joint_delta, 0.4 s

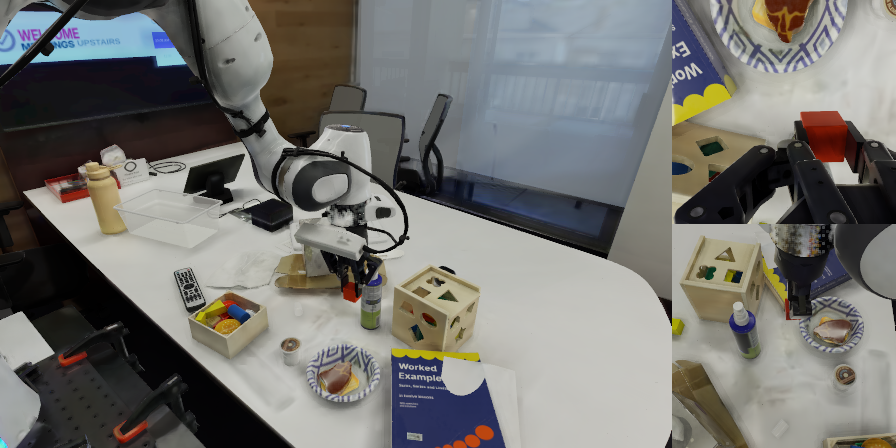R joints -15 39 -1 -113 -1 154 -21, 593 -162 171, 2 -2 -100, -10 99 -2, 30. Camera 39 -579 669, 69 57 -44, 63 -77 -1

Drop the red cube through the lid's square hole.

R465511499575522421492470
